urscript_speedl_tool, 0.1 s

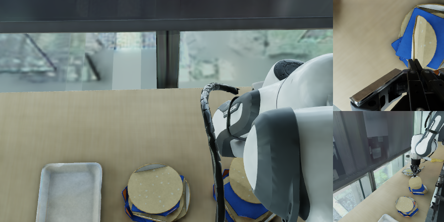R 218 1093 560, 0 100 1, -58 1 -81, 3. Camera 1211, 0 85 53, 100 0 0

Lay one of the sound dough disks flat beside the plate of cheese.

speedl(in_tool([0.000, 0.000, 0.000, 0.00, 0.00, 0.00]), a=5)
rq_move(246)
